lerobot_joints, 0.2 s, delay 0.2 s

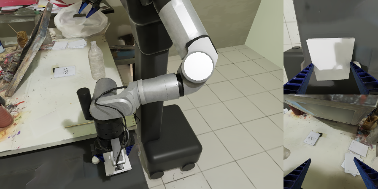R joints 54 -47 -44 -126 -112 47 -146, 242 -415 312, 75 32 -58, 39 -92 -1, 103. L joints 10 48 -3 -106 41 81 -14, 202 417 60, -1 11 -99, 100 4 -1, 85. Camera 206 807 701, -19 -73 -66, -97 26 0
{"right_j1.pos": 54.3, "right_j2.pos": -46.9, "right_j3.pos": -44.3, "right_j4.pos": -125.7, "right_j5.pos": -111.7, "right_j6.pos": 46.8, "right_j7.pos": -145.5, "right_grip.pos": 100, "left_j1.pos": 9.8, "left_j2.pos": 48.2, "left_j3.pos": -3.2, "left_j4.pos": -105.6, "left_j5.pos": 41.0, "left_j6.pos": 81.4, "left_j7.pos": -13.9, "left_grip.pos": 82}

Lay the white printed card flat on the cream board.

{"right_j1.pos": 54.3, "right_j2.pos": -46.9, "right_j3.pos": -44.3, "right_j4.pos": -125.7, "right_j5.pos": -111.7, "right_j6.pos": 46.8, "right_j7.pos": -145.5, "right_grip.pos": 100, "left_j1.pos": -0.6, "left_j2.pos": 48.0, "left_j3.pos": -14.9, "left_j4.pos": -119.5, "left_j5.pos": 22.6, "left_j6.pos": 103.9, "left_j7.pos": -30.3, "left_grip.pos": 72}
